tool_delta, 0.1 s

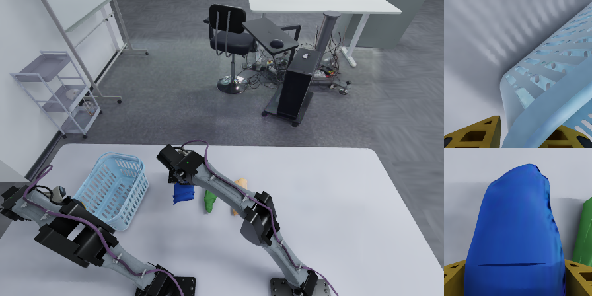R -145 714 443, -17 87 46, 98 17 5, 61. L -534 755 314, 4 93 36, 73 -27 62, 18. Camera 874, 0 77 64, 100 0 0

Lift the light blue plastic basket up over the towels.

R464496558490500502459 L505506477500499501482
